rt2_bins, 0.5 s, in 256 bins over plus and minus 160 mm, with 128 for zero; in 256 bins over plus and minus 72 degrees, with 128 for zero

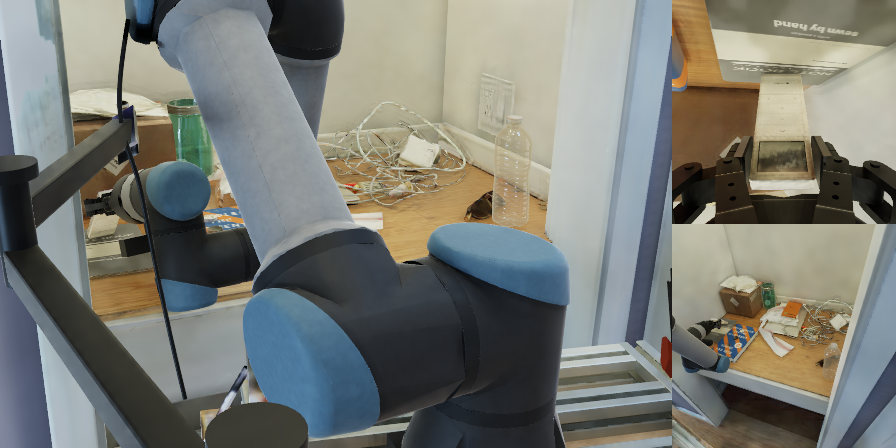R 692 296 89, 90 29 -34, -30 95 0, 41. Camera -536 307 501, 89 -28 -36, -29 -96 0

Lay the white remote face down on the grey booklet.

0 108 121 111 119 157 127 253
